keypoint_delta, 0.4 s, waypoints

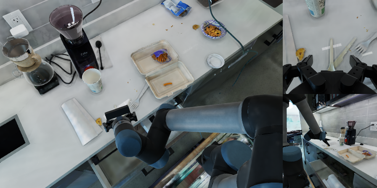R -101 789 272, -23 78 58, 93 0 37, 85. Camera 841, 0 90 44, 100 0 0

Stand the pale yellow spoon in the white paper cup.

R501501500505501501497500498
